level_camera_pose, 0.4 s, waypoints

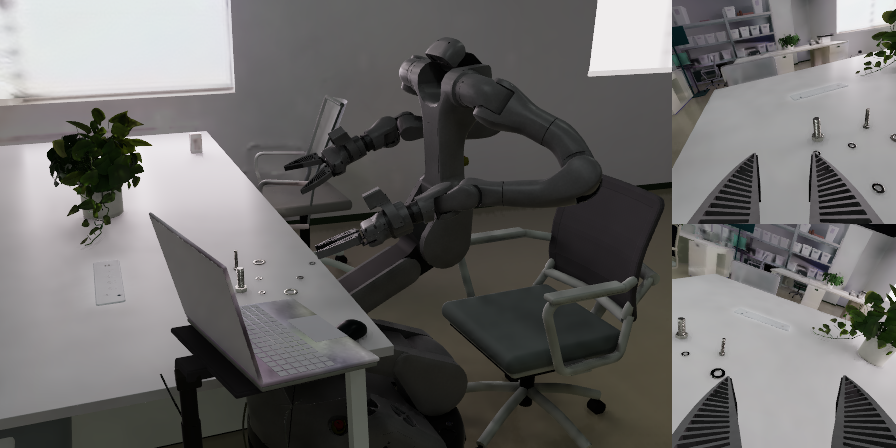R -127 616 2098, -87 38 -30, -43 -32 84, 119. L -36 674 1651, -92 37 -11, -6 15 99, 59. Camera 817, 0 34 94, 100 0 0
R468654775413538470457468584119 L491668663408537489494515599059

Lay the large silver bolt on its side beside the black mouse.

L457687672405527514515503599059
